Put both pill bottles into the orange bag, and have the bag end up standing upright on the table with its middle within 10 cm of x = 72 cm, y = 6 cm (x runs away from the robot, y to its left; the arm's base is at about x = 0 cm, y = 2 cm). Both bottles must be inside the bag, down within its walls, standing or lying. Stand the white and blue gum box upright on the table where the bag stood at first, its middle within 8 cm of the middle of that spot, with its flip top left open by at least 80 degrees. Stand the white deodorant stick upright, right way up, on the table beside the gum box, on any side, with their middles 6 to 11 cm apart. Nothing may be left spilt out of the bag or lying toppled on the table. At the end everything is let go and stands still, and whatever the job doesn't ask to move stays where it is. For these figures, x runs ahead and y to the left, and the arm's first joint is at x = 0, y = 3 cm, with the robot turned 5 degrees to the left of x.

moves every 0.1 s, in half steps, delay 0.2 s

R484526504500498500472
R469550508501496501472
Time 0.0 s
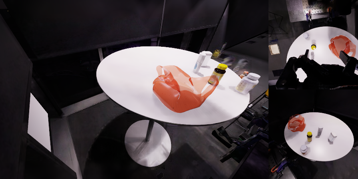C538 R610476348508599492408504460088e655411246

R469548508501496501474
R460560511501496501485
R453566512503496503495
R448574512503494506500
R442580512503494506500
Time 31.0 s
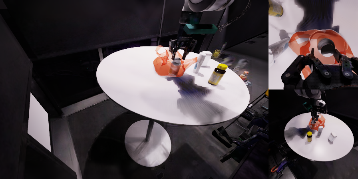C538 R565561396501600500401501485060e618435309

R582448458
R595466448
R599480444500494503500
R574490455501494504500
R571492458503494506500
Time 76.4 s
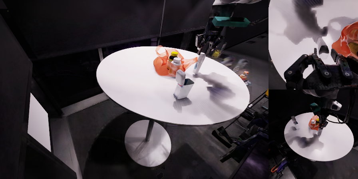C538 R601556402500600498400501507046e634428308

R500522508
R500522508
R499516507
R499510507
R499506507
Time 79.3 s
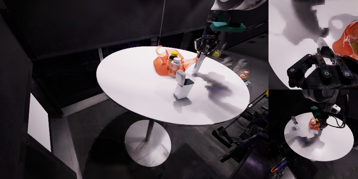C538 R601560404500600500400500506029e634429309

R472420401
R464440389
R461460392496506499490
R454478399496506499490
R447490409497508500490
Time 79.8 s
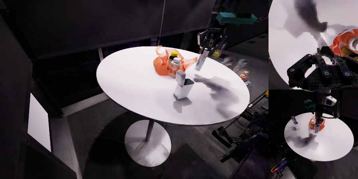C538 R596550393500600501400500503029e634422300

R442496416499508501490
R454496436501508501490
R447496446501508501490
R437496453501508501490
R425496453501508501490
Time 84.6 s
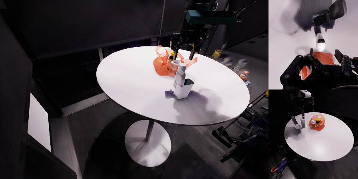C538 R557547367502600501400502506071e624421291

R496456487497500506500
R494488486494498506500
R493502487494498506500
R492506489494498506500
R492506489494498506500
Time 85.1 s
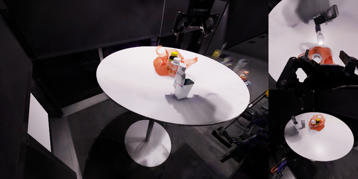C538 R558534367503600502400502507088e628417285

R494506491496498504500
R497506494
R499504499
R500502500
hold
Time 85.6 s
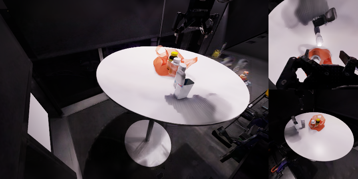C538 R557534366501600500400501506088e628417285

hold
hold
hold
hold
hold
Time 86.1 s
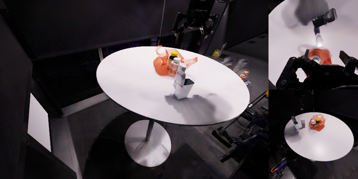C538 R557534366501600500400501506088e628417285

hold
hold
hold
hold
hold
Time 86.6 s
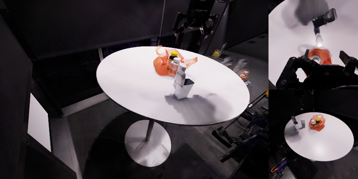C538 R557534366501600500400501506088e628417285

hold
hold
hold
hold
hold
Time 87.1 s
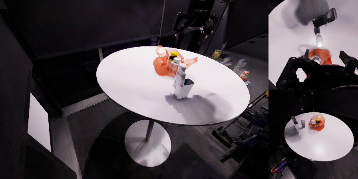C538 R557534366501600500400501506088e628417285

done
